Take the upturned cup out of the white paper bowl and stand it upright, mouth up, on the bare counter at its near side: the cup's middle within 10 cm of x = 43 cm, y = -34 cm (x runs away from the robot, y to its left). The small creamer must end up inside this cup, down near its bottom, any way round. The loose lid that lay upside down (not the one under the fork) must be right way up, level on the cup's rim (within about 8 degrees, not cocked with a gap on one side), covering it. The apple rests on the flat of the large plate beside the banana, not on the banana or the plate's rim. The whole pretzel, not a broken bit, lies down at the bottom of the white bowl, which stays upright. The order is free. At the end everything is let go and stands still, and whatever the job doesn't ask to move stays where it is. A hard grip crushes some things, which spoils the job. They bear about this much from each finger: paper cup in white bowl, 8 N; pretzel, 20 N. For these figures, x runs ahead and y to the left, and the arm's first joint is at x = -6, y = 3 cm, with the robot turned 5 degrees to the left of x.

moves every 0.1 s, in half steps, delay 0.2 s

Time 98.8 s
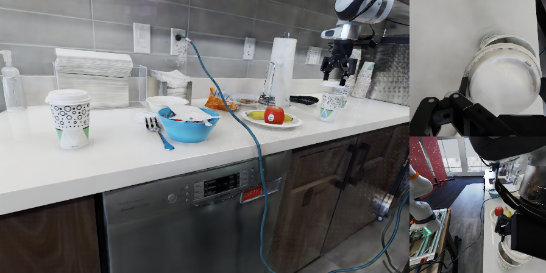C521 R638523497498600498535499406084e662419387

R507516498502470497490
R502518501502480497490
R499518507502486497490
R500516510502488497490
R501516511502492497490
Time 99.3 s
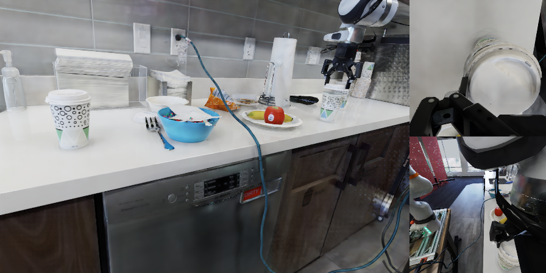C521 R640526495498600498555500417084e662418385

R500518513502494497490
R500514516
R500510516
R499506517
R499504517
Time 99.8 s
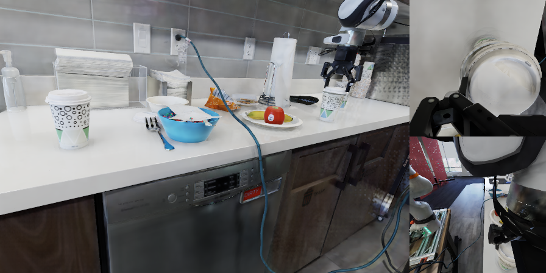C521 R640529494499600499559500419084e662418385

R499504517
R499504517
R498504516
R499502514
R497500513
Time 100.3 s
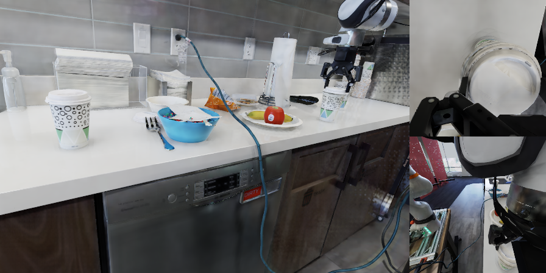C521 R641529495499600499559500420084e662418386

R498498512
R498498506
hold
hold
R501498496
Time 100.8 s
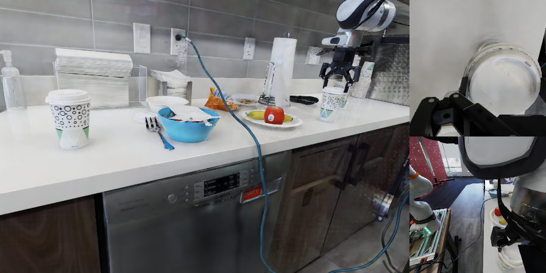C521 R640529497500600500560500420084e662419387

R501498496
R501498496
R501498496
R501498496
R501498496
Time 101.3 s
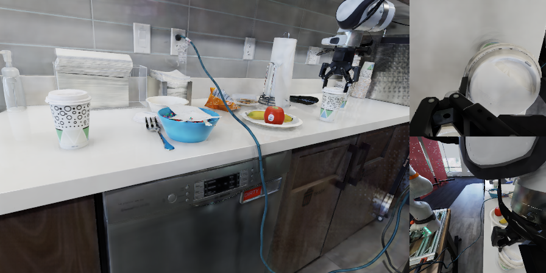C521 R640529497500600500559500419084e662419387

R501498496
R501498496
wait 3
R500502497
R500504497
R500508497
R500512497
R500512497
R500510497
R500510497
R500510497
R500510497
R500508500
R499504502
